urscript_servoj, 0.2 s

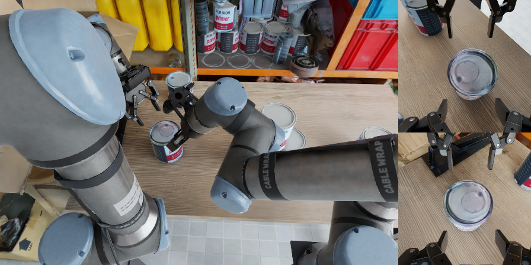R joints -21 -90 -134 -17 83 12, 330 107 138, 28 41 -87, 82 -57 0, 76. L joints -71 -94 -114 -87 73 147, 407 214 137, -28 -41 -86, -83 56 0, 76. Camera -109 4 754, 60 6 -80, 6 -100 -3
servoj([-0.3591, -1.5670, -2.3436, -0.2917, 1.4533, 0.2032]) # right
rq_move(35) # right
servoj([-1.2384, -1.6380, -1.9900, -1.5188, 1.2674, 2.5608]) # left
rq_move(34) # left

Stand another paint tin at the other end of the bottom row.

servoj([-0.3533, -1.5808, -2.3415, -0.2793, 1.4469, 0.2149]) # right
rq_move(34) # right
servoj([-1.2328, -1.6435, -1.9888, -1.5185, 1.2722, 2.5737]) # left
rq_move(33) # left
